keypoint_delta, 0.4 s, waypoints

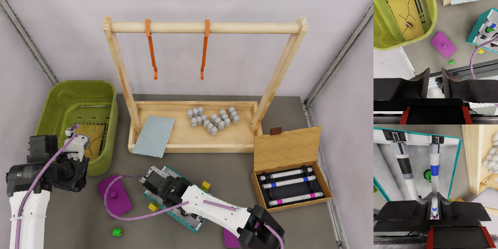R -5 959 277, 0 89 46, 52 -39 76, 15. L -330 799 262, 11 91 40, 97 0 -26, 34. Camera 1050, 1 86 50, 100 -1 0

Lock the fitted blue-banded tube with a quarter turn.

R484518478539467557520470529 L500500500495500501504500499
